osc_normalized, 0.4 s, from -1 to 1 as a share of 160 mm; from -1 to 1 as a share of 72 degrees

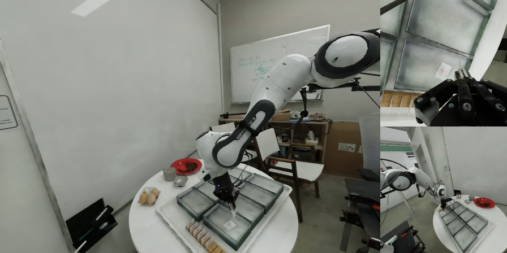R 586 31 118, -34 -5 -94, -94 -4 34, 1. Camera 400 572 628, 55 -80 -24, -83 -55 -9

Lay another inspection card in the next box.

[-0.076, -0.311, -0.072, -0.003, 0.107, 0.099, 1.00]
